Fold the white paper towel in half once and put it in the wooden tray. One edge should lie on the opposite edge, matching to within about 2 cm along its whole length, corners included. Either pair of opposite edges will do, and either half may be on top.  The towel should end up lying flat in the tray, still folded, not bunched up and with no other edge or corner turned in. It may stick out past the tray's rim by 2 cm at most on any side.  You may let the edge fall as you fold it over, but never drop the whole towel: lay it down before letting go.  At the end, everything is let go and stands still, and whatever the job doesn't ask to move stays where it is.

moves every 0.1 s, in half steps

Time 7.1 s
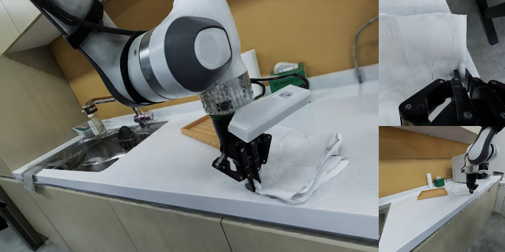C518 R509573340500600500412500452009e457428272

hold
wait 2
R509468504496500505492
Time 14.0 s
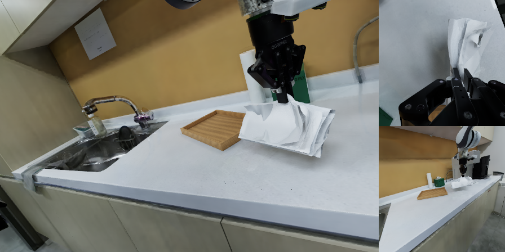C518 R540542357501600502409502458009e463431274

R474484477
R477482481
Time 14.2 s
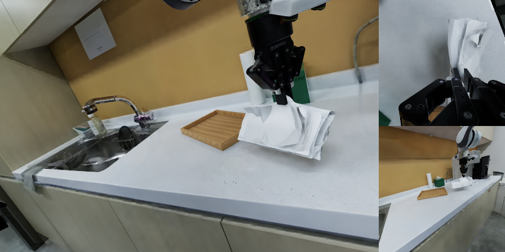C518 R538542355500600501410501457009e462430273

R482482487
R488488491
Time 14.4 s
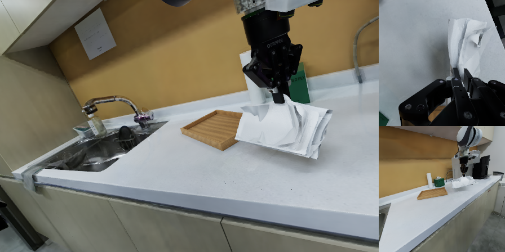C518 R537540354500600501410500457009e461429272

R495496496
hold
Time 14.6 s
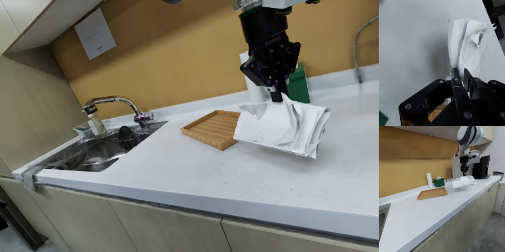C518 R536539354500600501410500457009e460429271

R503506503
R505506504
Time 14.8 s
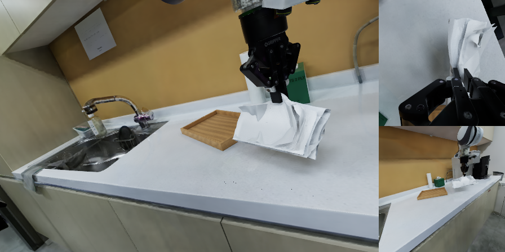C518 R536539353500600500410500457009e460429271

R507504505
R506504507
R506504507
R506504507
R506504507
R506502507
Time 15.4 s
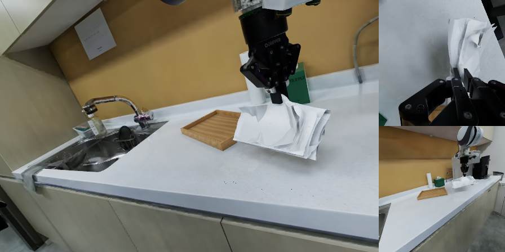C518 R536540353500600500410500457009e460429271

R506500507
R506498507
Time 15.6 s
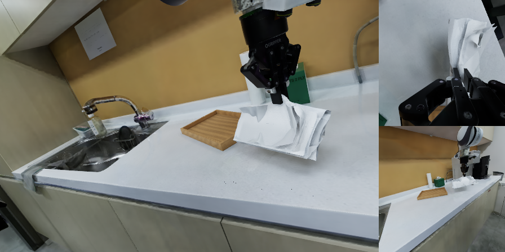C518 R536540354500600500410500457009e460429271

R507498505
R505500504
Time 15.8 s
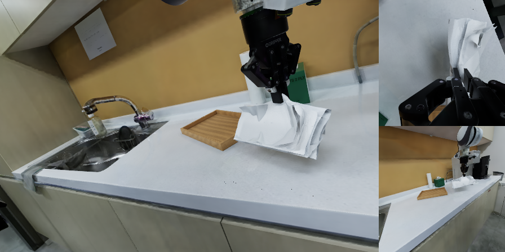C518 R536540354500600500410500457009e460429272

hold
hold
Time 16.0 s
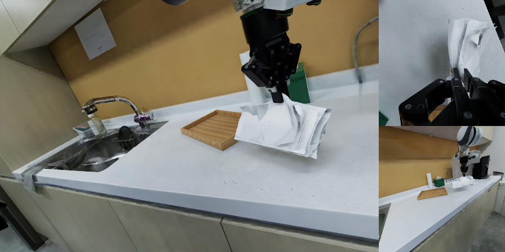C518 R537540354500600500410500457009e461429272

hold
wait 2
R484498524
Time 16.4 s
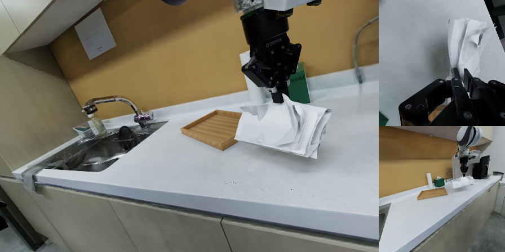C518 R536540354500600500410500457009e461429272

R468498550501500496491
R468498550
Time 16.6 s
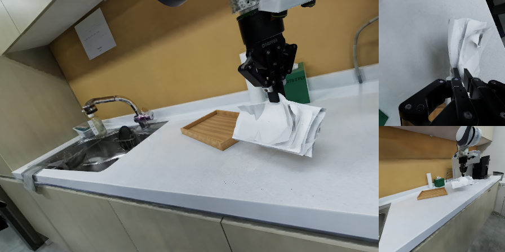C518 R534539357501600501410501457009e460429273

R460500564502498494491
R460502570503500493491
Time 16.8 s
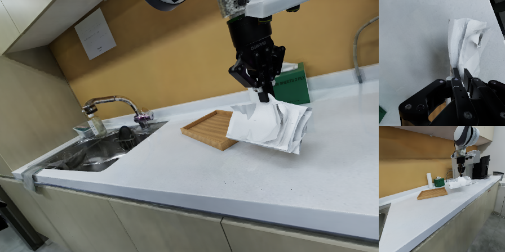C518 R531539362502600501410502457009e460430274

R459502580503500493491
R469504563502500494491
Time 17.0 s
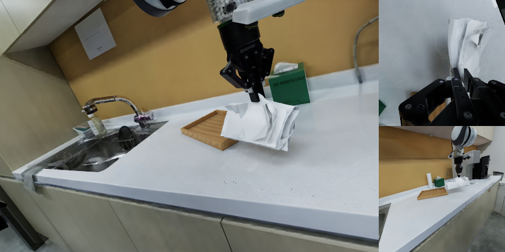C518 R528539367503600502410503457009e459430276

R469504565502500494491
R469504570503500493491
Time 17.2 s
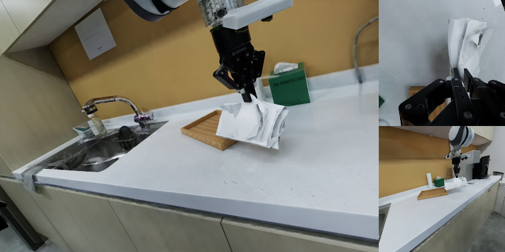C518 R525539372504600502410505457009e459431277

R463502580504500491491
R469502565503500493491
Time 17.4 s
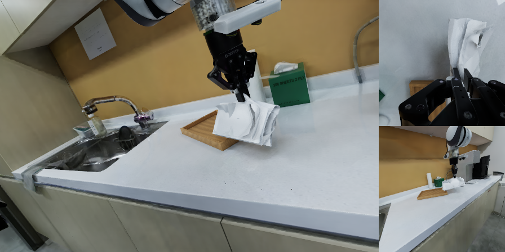C518 R522539377506600503410507457009e459432279

R465502568505500493491
R467502571505500493491
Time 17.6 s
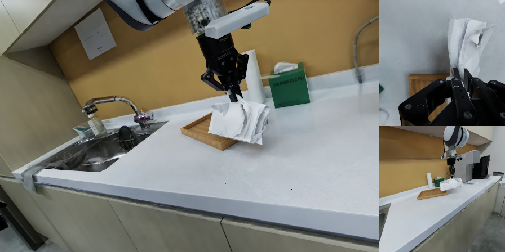C518 R519539382507600503410508457009e458433281

R463502580505500493491
R471502566502500494491
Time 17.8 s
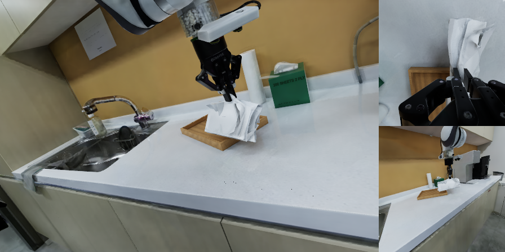C518 R516539387509600504410510457009e458434283

R467502569502500494491
R466502573503500493491
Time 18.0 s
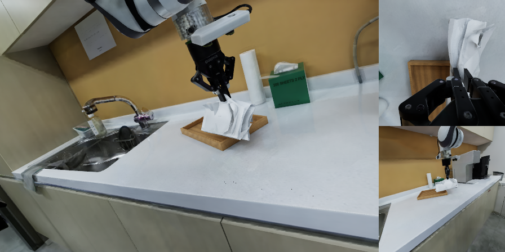C518 R513539392510599505410511457009e457435286

R460502581503500493491
R469502565502500494491
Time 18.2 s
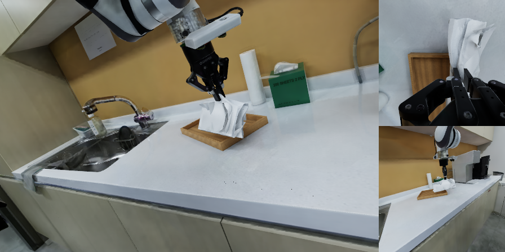C518 R510539397512599506410513458009e457437288

R465504568502500494491
R465502570502500494491
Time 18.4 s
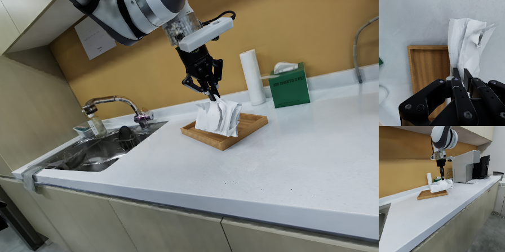C518 R508539402513599507411515458009e457438290

R459502579502500494491
R467502564
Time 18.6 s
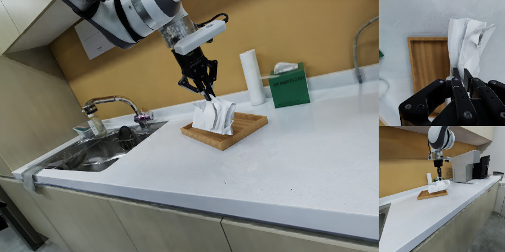C518 R504539407514599509411517458009e456440293

R466506566500500494491
R467508569498500493491
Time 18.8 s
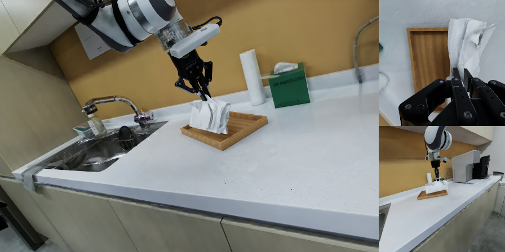C518 R502539412516598510411518458009e455442296

R463508576499500491491
R479532571498500493491
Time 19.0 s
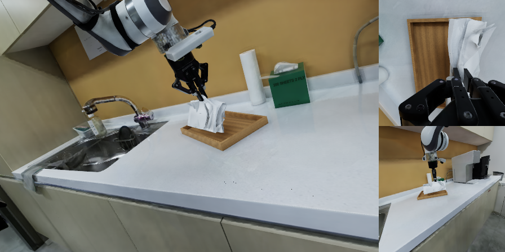C518 R499540418518598511412521458009e455445299

R499556564498500493491
R515558544
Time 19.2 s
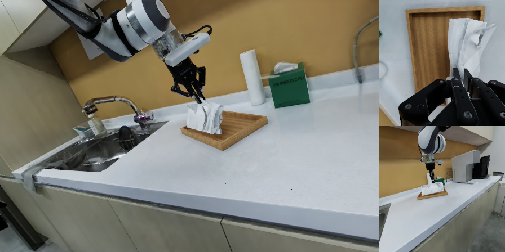C518 R498544422519598511412522458009e455449302

R543558538
R562550541
